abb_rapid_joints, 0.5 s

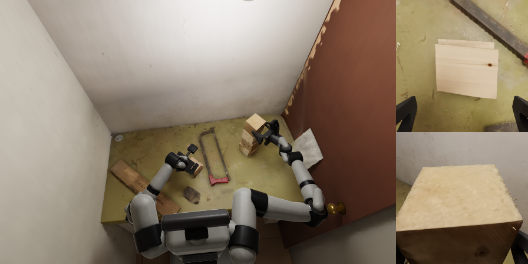R joints 10 80 7 -103 68 -8 -37, 522 -378 278, 80 56 -21, 57 -82 -1, 89. L joints -9 21 -33 -123 21 85 -2, 426 16 126, 31 -30 -90, -68 -73 1, 89. Camera -138 -10 1304, 55 -3 -84, -10 -99 -3
T_ROB_R: MoveAbsJ [9.8,80.1,6.6,-102.7,68.5,-7.8,-37.1], vmax, fine, tool0;
T_ROB_R: g_MoveTo 88.6;
T_ROB_L: MoveAbsJ [-9.2,21.5,-32.7,-122.6,20.6,85.0,-2.1], vmax, fine, tool0;
T_ROB_L: g_MoveTo 88.8;

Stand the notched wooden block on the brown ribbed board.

T_ROB_R: MoveAbsJ [28.8,91.1,25.1,-105.1,79.2,-10.8,-38.4], vmax, fine, tool0;
T_ROB_R: g_MoveTo 89.6;
T_ROB_L: MoveAbsJ [-9.5,19.7,-35.8,-115.4,17.8,79.2,-2.1], vmax, fine, tool0;
T_ROB_L: g_MoveTo 90.0;
